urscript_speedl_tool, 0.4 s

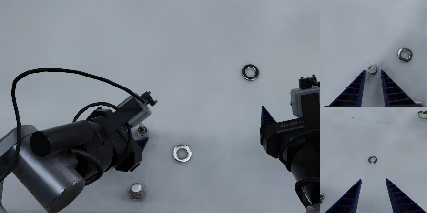R 213 789 231, -18 62 76, 98 2 22, 53. L -39 865 203, 50 78 38, 61 0 -79, 34. Camera 893, 0 96 28, 100 0 0

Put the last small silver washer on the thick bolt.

speedl(in_tool([0.024, -0.005, 0.103, 0.22, -0.23, -0.23]), a=5) # right
rq_move(128) # right
speedl(in_tool([-0.016, -0.007, -0.053, 0.01, 0.00, 0.00]), a=5) # left
rq_move(170) # left
